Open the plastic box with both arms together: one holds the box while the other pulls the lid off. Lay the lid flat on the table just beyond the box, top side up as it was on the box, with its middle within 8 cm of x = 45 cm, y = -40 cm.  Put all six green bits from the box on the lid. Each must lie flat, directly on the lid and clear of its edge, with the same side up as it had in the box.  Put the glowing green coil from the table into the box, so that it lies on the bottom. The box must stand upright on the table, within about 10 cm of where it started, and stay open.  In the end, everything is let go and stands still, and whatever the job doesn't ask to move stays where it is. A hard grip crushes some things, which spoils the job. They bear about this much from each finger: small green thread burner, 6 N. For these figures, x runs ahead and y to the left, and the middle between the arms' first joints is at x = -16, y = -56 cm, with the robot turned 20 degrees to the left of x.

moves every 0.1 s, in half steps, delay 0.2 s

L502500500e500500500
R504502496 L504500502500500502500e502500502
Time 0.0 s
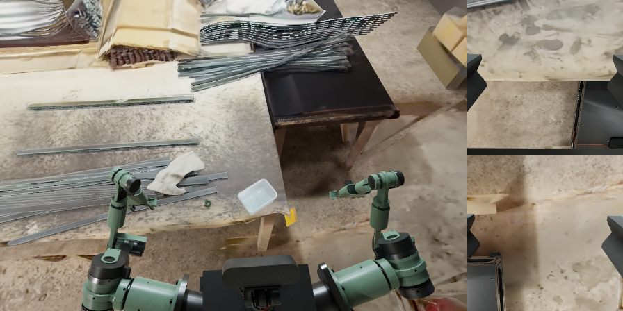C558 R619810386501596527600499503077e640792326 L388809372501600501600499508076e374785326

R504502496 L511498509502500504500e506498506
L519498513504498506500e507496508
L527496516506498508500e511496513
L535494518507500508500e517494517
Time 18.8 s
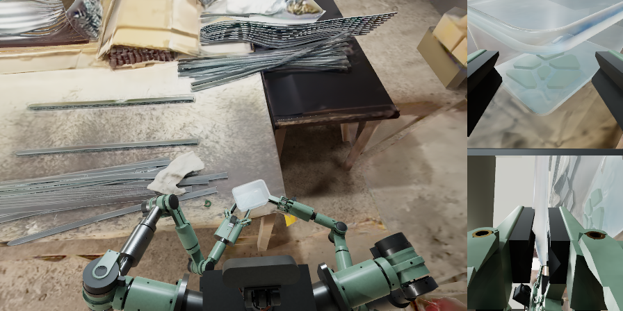C558 R534814387409500542500600500008e608804275 L503822381542525587590499457060e430754356

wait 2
L502500506
L503500512502498502500
L503500512
Re518500495 L504502508
Re522500495 L507502508
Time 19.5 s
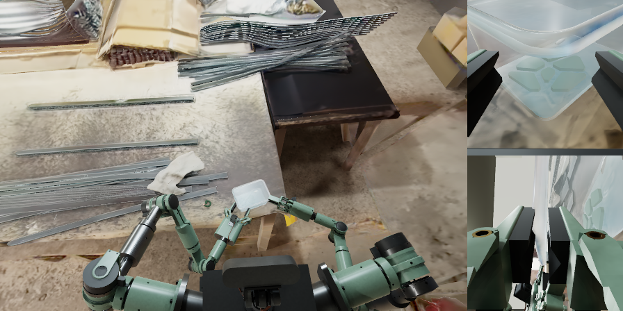C558 R534814387409500542500600500008e608804275 L503822382541525588590500457061e430754356

L511500511
L511500509500500500492e494502500
L511500509500500498491e492504500
R498496498494500498492 L506500504498500498492
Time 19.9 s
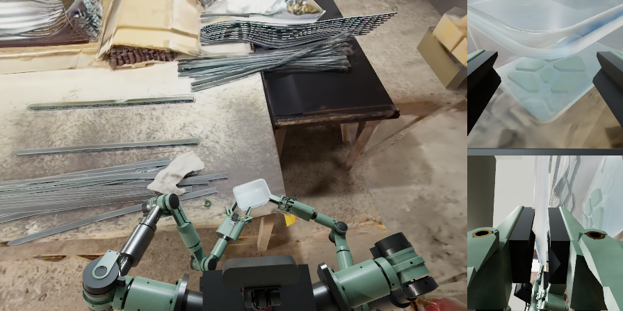C558 R536814388410500543500600500008e610804275 L504823384541525588591500458062e430754357

R496490498488500495492e534500494
R496490496488498495492e538500498
R496490496488498495492
R496488498488500497492
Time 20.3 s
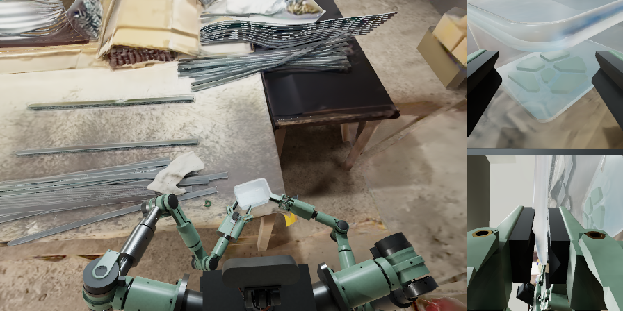C558 R536813389410505544503600495008e613804274 L505823385541526588591498458061e429754357

R496488498488500497492
R494488498488498495492 L502500500500500500504
R494488498488498495492
R496488496492498500492 Le490508497
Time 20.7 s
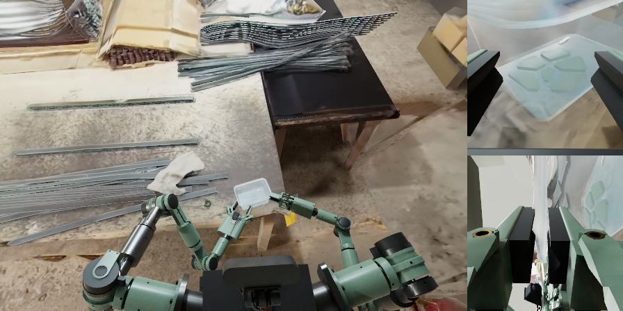C558 R536811389411511544506599486008e616804275 L505823385541526588591499458059e429754357

R496488496 Le490508497
R494488496
R494486494
R494484494
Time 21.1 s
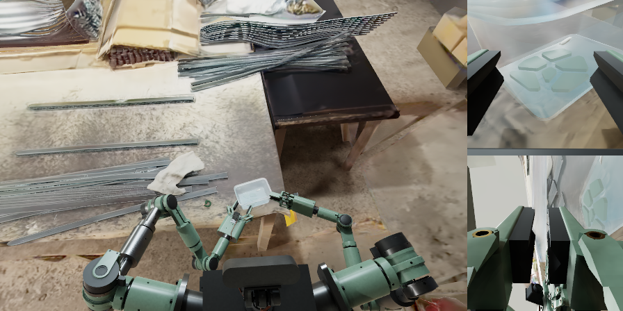C558 R536810389411515543509598483008e618804276 L505822385541525588591498458059e428755356

R496486496
R498488498
R498488498
R498490498502500502492 L498498496502500500515
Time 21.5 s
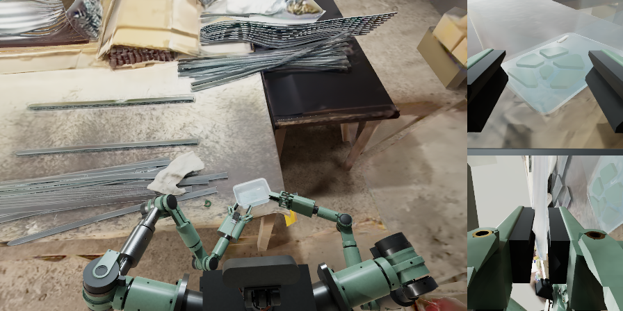C558 R535807388410514541507598481008e618804276 L505823385541526588591499458053e428755356

R498490498504500502492 L497498490500500500515
R498492498504500502492 L497498490500500500512
R498492498504500502492 L496498492
R498494498 L496498494e488506499
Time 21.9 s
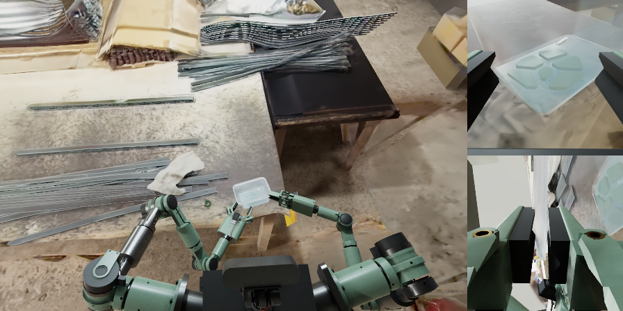C558 R534805388410513541507598483008e618804276 L505822384541525588591499458065e428756356

R498494498504500502492 L496498494e488506499
R498494498 L496500494
R498494498 L498498496
R500494498502500502492 L496498496
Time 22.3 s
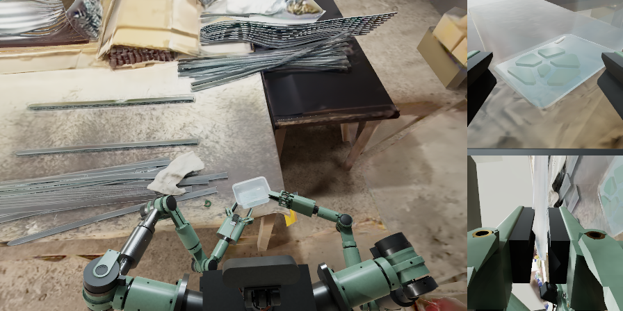C558 R534804387410511542506599486008e618804276 L505822382541525588591499458067e427757355

R500496498 L496500494
R498496498 L498500496
R498494498502500502492 L498498496
R498496498 L498498496
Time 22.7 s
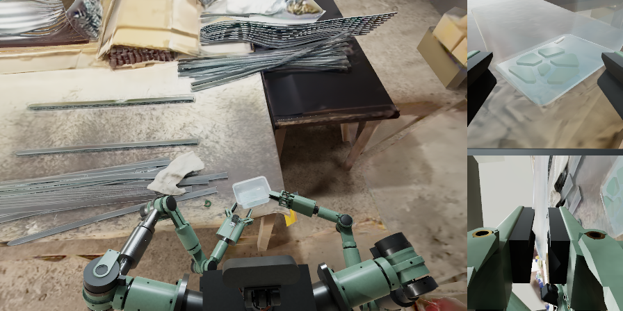C558 R534803387410510542505599487008e617804275 L504821382541525588591499458067e427757355

R498496500502500500492 L498500496
R498494500 L498500496
R500496498504500502492 L498500496
R500496498 L496498496
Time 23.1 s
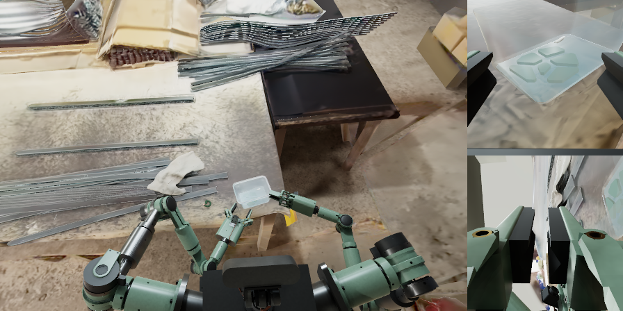C558 R535803388410509542505599488008e617804275 L504821381541525588591499458067e427757355

R498496498 L496498496
R500496500 L498500496
hold
Le490504499
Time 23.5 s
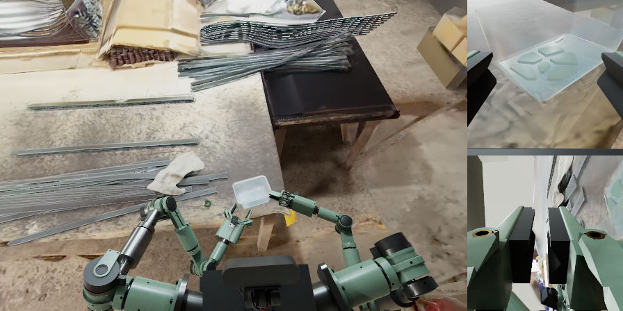C558 R534802387410508543504599490008e617804275 L504821380541525588591499458067e427758355

Le490504499
hold
hold
hold
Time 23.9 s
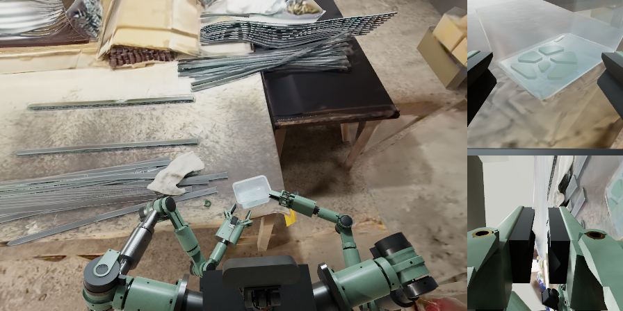C558 R535802387410508543504599490008e617804275 L503821379541525588591499458067e426758355

hold
R496498508504498502492e505502510
R490496527506498504492e520502535
R489498555506498506492e540502563
R497508582508500504492e555498588
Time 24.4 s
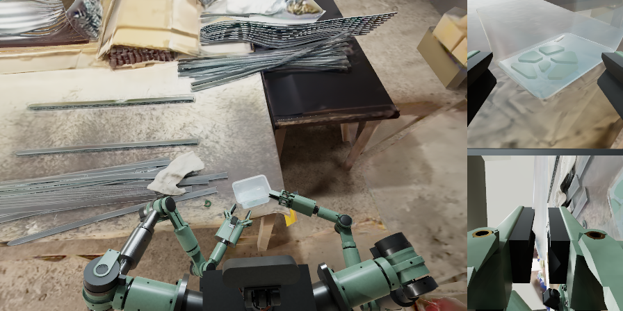C558 R534802389409506542503600491008e619804278 L503821379541525588591499458067e426758355

R514522605506506500492e562492600
R533538620502510496492e564484604
R549546621502514492492e558478596
R554540605501514490492e548478575
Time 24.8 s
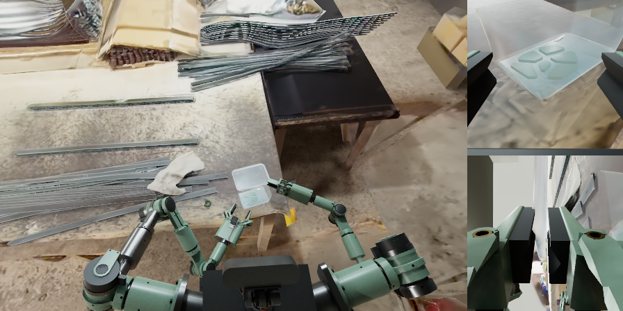C558 R535806408410503544501600495008e630803294 L503821379541525588591499458067e426759355

R540524569500510492492e527484546
R516508527e511494517
R504502504
hold
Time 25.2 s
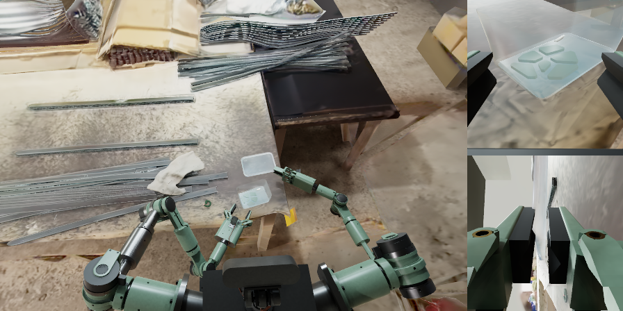C558 R544813426415507552506600496008e638799308 L503821379541525588591499458067e426759355

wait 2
R500512500498500498492 L500492498
R500526500496500496492 L498484498
R498522500496500496492 L498486498
R500522500496500494492 L498486498
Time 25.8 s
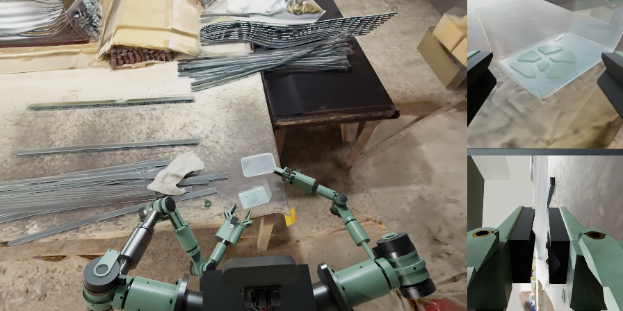C558 R544814426415509552507600495008e639799309 L503820379541525588591499457067e426758355

R500526500496500494492 L498484498
R500522500 L498486500
R500522500498500496492 L500486498
R500526500496500494492 L500484498
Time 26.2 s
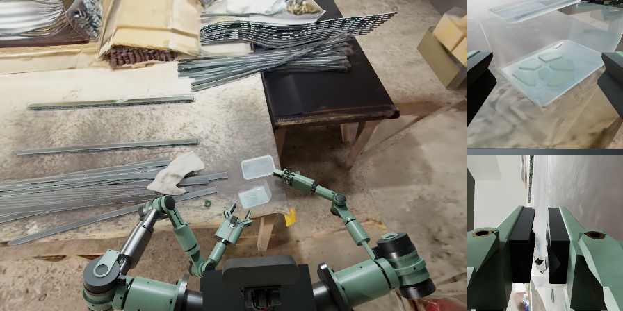C558 R544820426415513552511599493008e639799309 L503817378541525588590499457067e426757356

R500522500496500494492 L498486500
R498504502498500496514 L498484498
R496490502498500498514 L498480496
R500492502500500500513 L498478498
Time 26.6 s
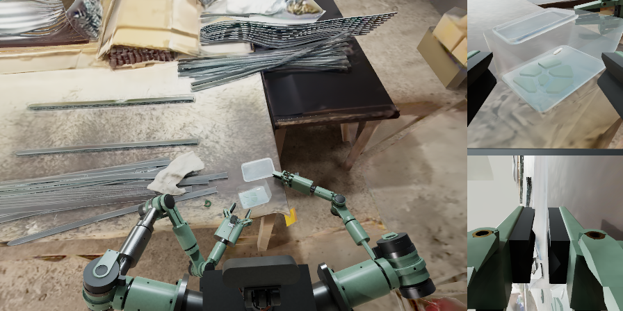C558 R544824426416518551515598490008e640799310 L503814378541525588590499457067e426755357

R502498500500500500505 L498480498
R498508500493500490500 L500488504506502498467e488506499
R496514502487500477500 L503496510512504495467e488514495
R500514502488498473500 L503502510512504493460
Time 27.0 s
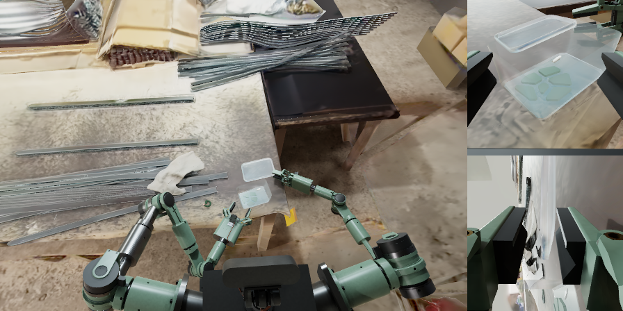C558 R543824426416520551516598488020e642797312 L503809378542524588590499457063e425754358

R502514504488498471500 L503502510512504493461
R500512506488498469500 L502500506508504496479
R498508506488498469500 L500500502502502500495
R498504506486498469507
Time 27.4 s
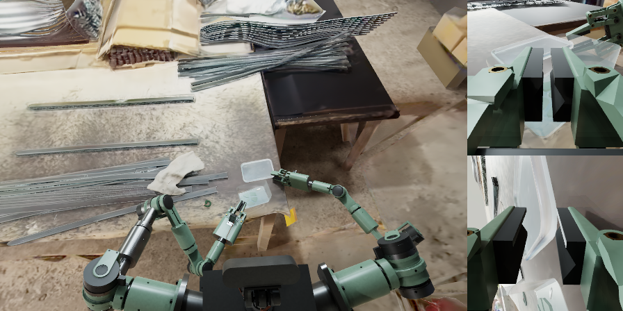C558 R543827426422542547534591476020e652790323 L503809380545514588589500455002e424756357

R496500508486498469507
R498498506488498471511
R502498504488498471508
R506496500486500473513
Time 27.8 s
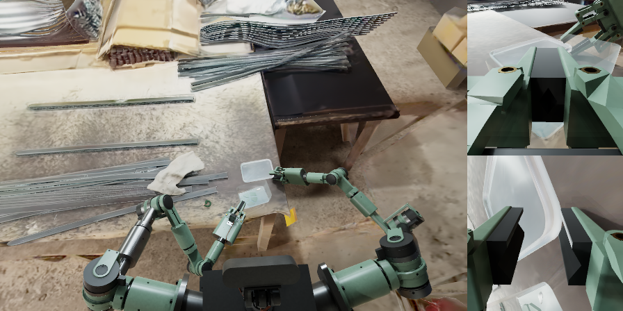C558 R542828427433563540553577466026e652782338 L503809380545514588589500454000e424756357

R508494496487500477510
R506488496491498483517
R502482500493498488513
R500482502493500488509
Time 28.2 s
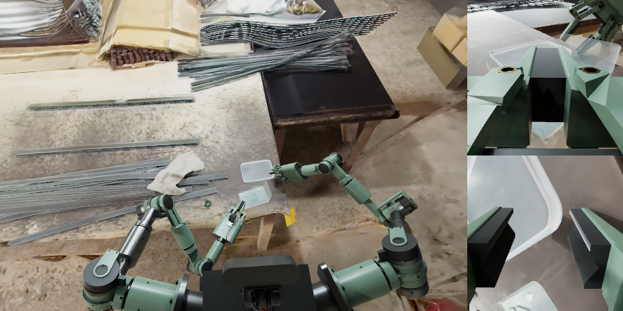C558 R543828426446578532566562459039e646776349 L503809380545514588589500454000e424756357

R500484500495500490500
R498486502496500494511
R498488502498500496511
R498488502498500496509
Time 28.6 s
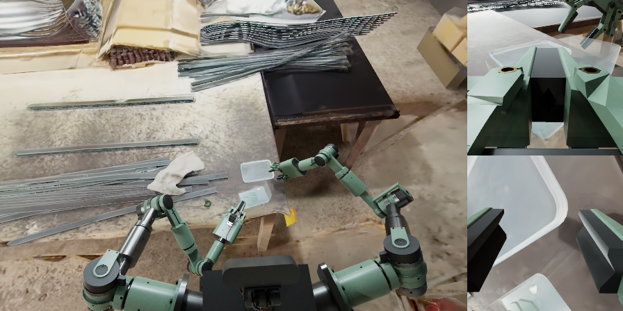C558 R543824426453584528571555456050e642772356 L503809380545514588589500454000e424756357

R498490502498500496500
R498490502498500496500
R498492500
R498492500498500498500
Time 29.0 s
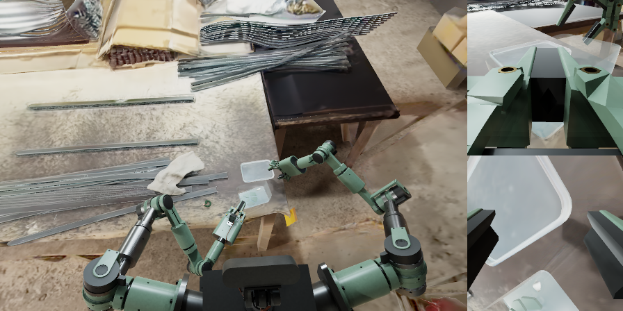C558 R543822426456586527573552456058e640770358 L503809380545514588589500454000e424756357

R500494500
R498494502498500498500e486504501
R500496502e484506501
R498496500
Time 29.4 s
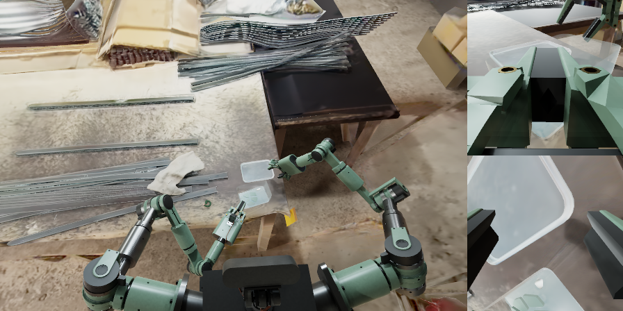C558 R543821426457587526574550455058e638769360 L503809380545514588589500454000e424756357

R500496500498500498500
R500496500
R498494500 Le492508498
R500496500500500498500 Le492508498
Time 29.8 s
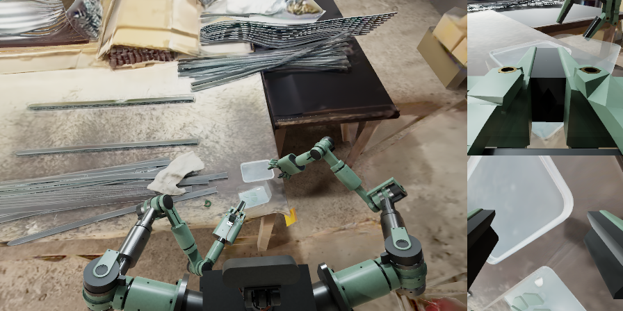C558 R543820426458588525575548455058e636769361 L503809380545514588589500454000e424757357

R500496500e484504501
R498496502498500498500e482506501
R498496500
R498496500
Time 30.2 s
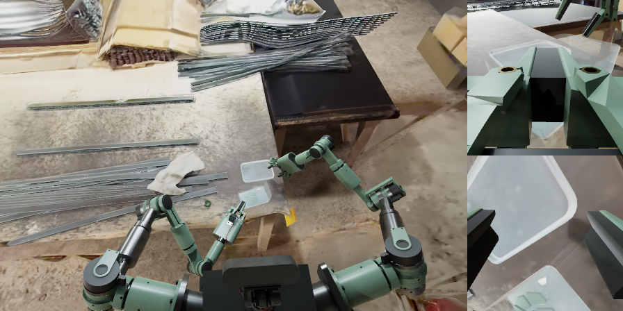C558 R543818427459588524575547454058e635769361 L503809380546514588589500454000e423757356

R500496500500500498500
hold
hold
hold
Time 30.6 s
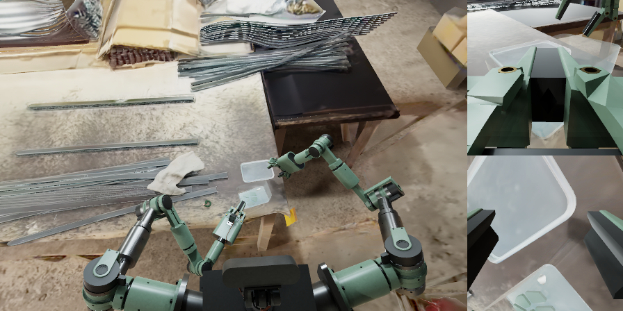C558 R543818427460589524576546454058e633769362 L503809380546514588589500454000e423757356

hold
R498500502e492500502
R489496509502496496500e476502505
R477490515509488491500e453504507
R467486518511484489500e435506508
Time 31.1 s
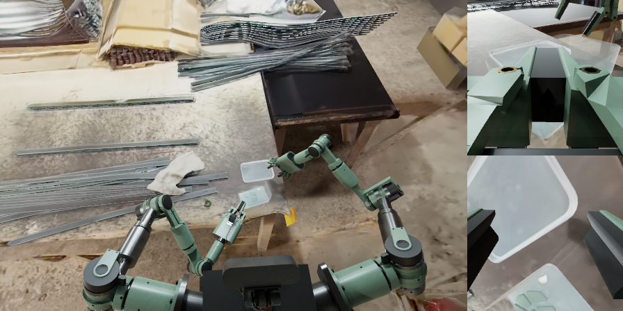C558 R542818427461589524577546455058e631769362 L503809380546514588589500454000e423757356

R461486518511480485500e419506507
R455486513511478483500e404504504
R450486501507476480500e392502499
R447488487503472478500e382498495
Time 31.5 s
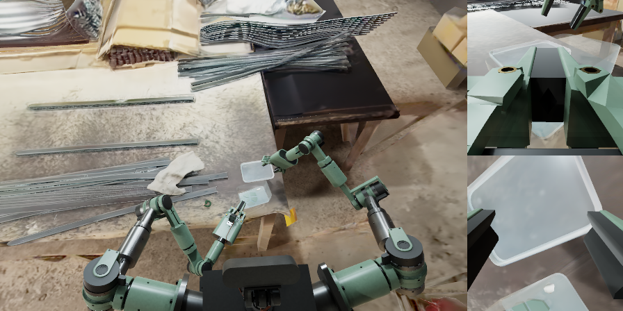C558 R535815431467591527586540470058e617770363 L503809380546514588589500454000e423757356

R448492473499470476500e381494487
R449496457495470476500e379488481
R448498441491468475500e383486473
R452500427487468477500e390482469
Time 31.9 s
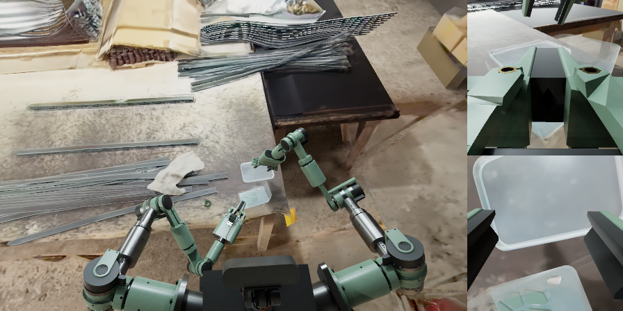C558 R525813428478595523597524491058e593769361 L503809380546514588589500454000e423757356

R457500419485468479500e400482464
R463500418483470481500e410480464
R469500420483472483500e424480465
R476498430487476485500e442484470
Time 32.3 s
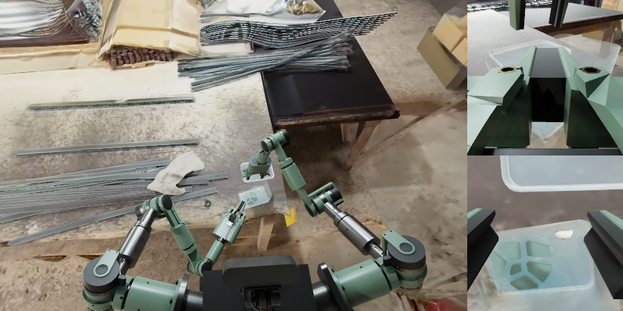C558 R516813413491599510599507515058e571766355 L503809380546514588589500454000e423757356

R483498445491482489500e457488475
R490498467494490494500e475494484
R495500488e490496495
R498500496
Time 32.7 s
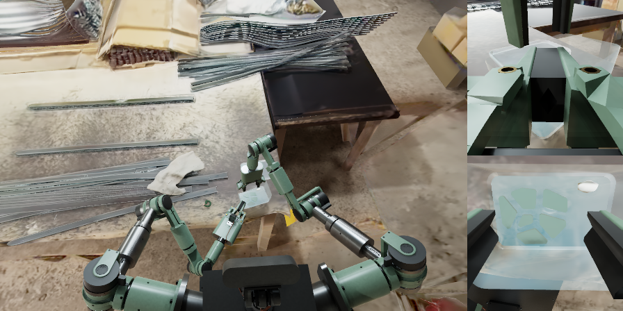C558 R512813400500600501595500530058e559763349 L503809380546514588589500454000e423757356

hold
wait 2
R502510500 L502510504
R506518502 L506518508
R506520502 L505520510
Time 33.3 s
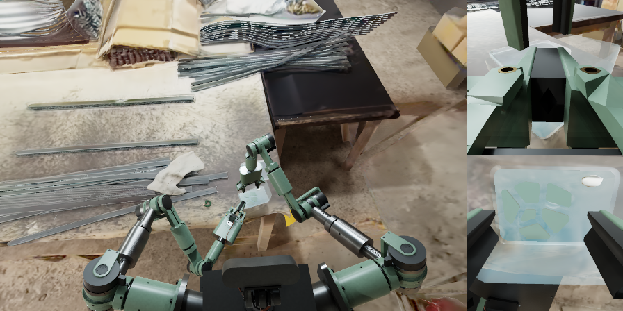C558 R511813399501600500595499530058e558763348 L503809380546514588589500454000e423757356

R504512500 L504512506
R504512500498500500495e517504513 L502510500
R506516502498500500495e521504515 L500514498
R508516504500500500495 L500514500
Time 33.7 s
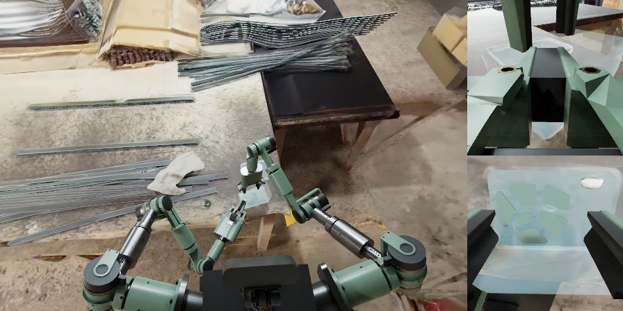C558 R512816399501600500595499530058e559764348 L504812382545513588589500454000e423758356

R504514502 L500512500
R504514500 L502508500
R504512500 L502506502
R504512500 L500506502
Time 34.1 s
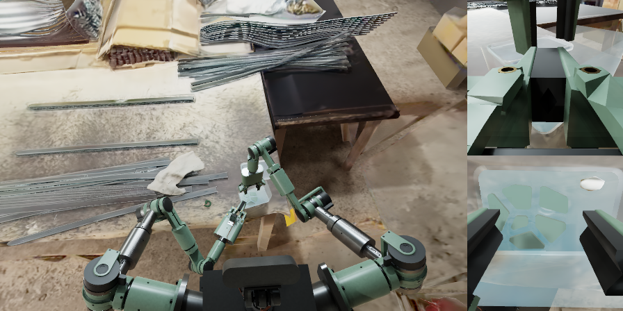C558 R513819400501600500595499530053e562765350 L504814382545513588589499454000e423759355

R502510502e515502511 L502506500
R502508500e515500513 L502506500
R504508502 L500506502
R502506502 L500506500
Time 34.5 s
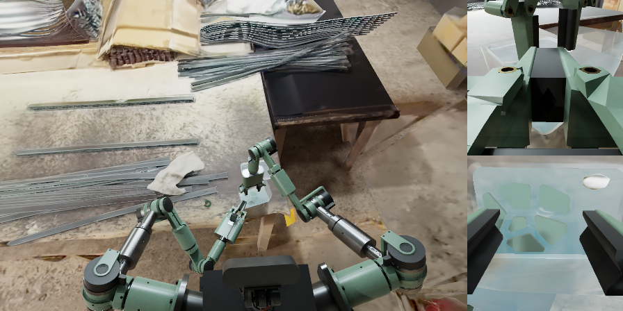C558 R514822400501600499595499530053e564766350 L504814383545512588589499454000e423759355

R502506500498500500493 L502504498
R502506500498500500493 L502506498
R502506500500500500495 L500506500
R502506500 L500504500
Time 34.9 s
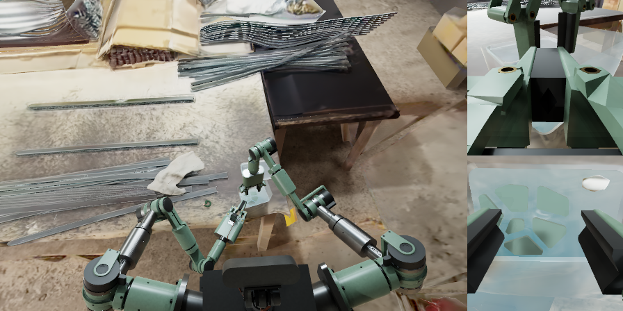C558 R515823400501600499595499530048e565766351 L505814383545512588589499454000e423759355

R502506500 L500506498
R502504500e511500509 L500506498
R502504500e511500509 L500504500
R502506500 L500504498
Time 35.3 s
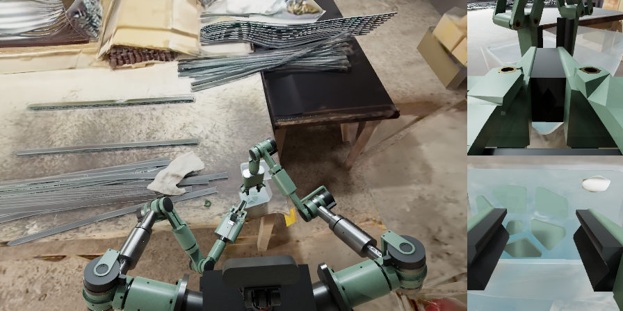C558 R515824400501600499595500530045e566767351 L505814383545512588589499454000e424759355

R502504500 L500506498
R502504500 L500506500
R502504500 L500504500
R502506500 L500504498
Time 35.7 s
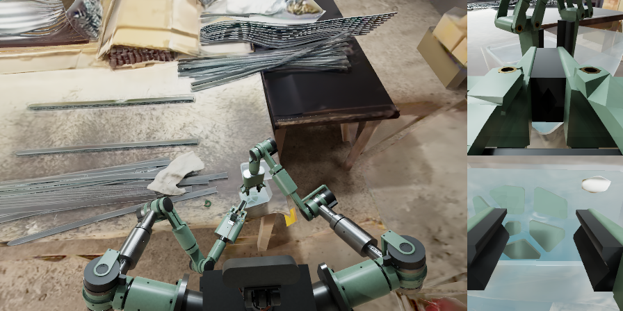C558 R515825401501600499595500530045e567767352 L505814383545512588589499454000e424759355

R502506500 L500506498
L500506500
L500504500
Re506496508 L500504498
